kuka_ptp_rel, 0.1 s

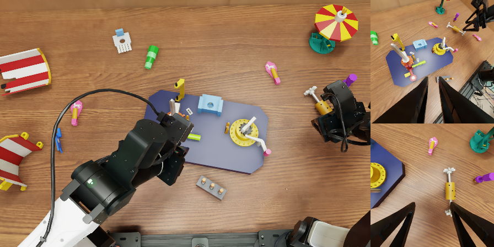R joints -27 83 52 -38 -21 -49, 311 -338 110, 46 16 -87, 43 -90 6, 65. L joints -42 57 52 -42 6 -9, 205 44 219, 43 -53 -73, -61 -77 19, 20. Camera 30 36 886, 33 -1 -94, -2 -100 0

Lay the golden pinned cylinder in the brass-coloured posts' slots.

R: PTP_REL {A1 -0.14, A2 3.54, A3 2.83, A4 -0.96, A5 1.72, A6 -0.30}
R: GRIP(65.7)
L: PTP_REL {A1 1.22, A2 -4.25, A3 -1.45, A4 -0.59, A5 -0.12, A6 0.44}
L: GRIP(21.6)
